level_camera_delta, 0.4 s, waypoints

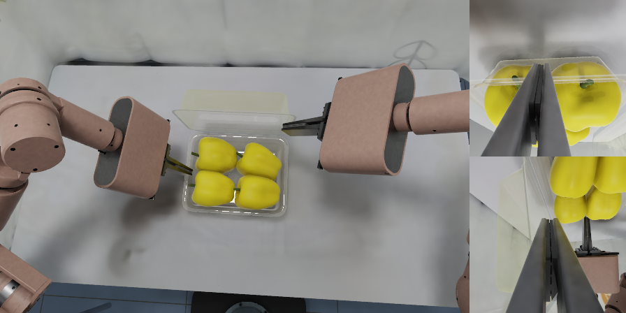R 65 543 200, -67 71 19, -28 -1 -96, 0. L -142 653 156, 42 90 -6, 14 1 99, 0. Camera 711, -6 96 27, 100 6 0

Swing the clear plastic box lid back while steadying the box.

R501493516500505500500 L500500500
